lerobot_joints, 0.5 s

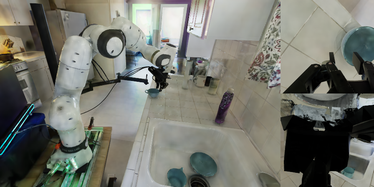R joints 22 22 18 -100 7 123 8, 490 445 101, -11 20 -97, -45 86 23, 38. Camera 307 -515 553, 3 89 -46, 100 -3 2
{"j1.pos": 22.0, "j2.pos": 21.6, "j3.pos": 18.1, "j4.pos": -100.2, "j5.pos": 7.4, "j6.pos": 123.2, "j7.pos": 7.7, "grip.pos": 43}

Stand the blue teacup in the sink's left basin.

{"j1.pos": 22.8, "j2.pos": 31.8, "j3.pos": 20.2, "j4.pos": -85.1, "j5.pos": 2.4, "j6.pos": 113.7, "j7.pos": -6.5, "grip.pos": 43}
